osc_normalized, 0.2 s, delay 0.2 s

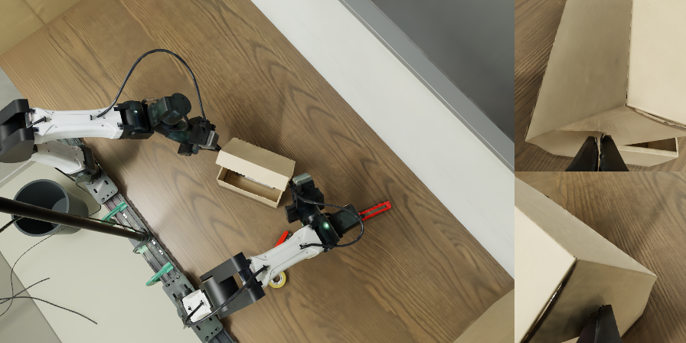R 421 -178 170, 23 85 -48, 96 -28 -4, 0. L 327 30 178, 44 -67 -60, -84 -55 -1, 0. Camera 215 -277 1225, 15 17 -97, 77 -64 0

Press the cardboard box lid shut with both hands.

[-0.044, -0.021, -0.138, -0.005, -0.006, 0.003, 1.00, -0.058, -0.029, -0.137, 0.000, 0.000, 0.000, 1.00]
